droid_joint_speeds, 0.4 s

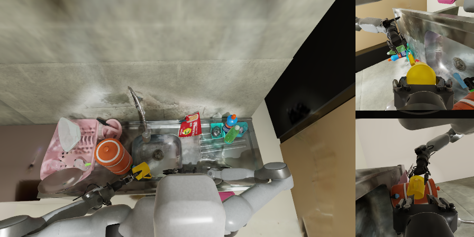R joints 4 28 -96 115 -44 12 42, 246 51 289, 10 99 3, 16 -5 99, 37. L joints 41 20 57 -129 65 14 -41, 256 207 288, 57 -76 -31, 13 46 -88, 77. Camera 31 -9 1378, 47 -3 -88, -4 -100 1

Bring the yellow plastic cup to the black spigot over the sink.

[0.00, 0.00, 0.00, 0.00, 0.00, 0.00, 0.00, 0.59, 0.11, -0.44, -0.13, 0.20, 0.04, 0.15, -0.18, 0.27]
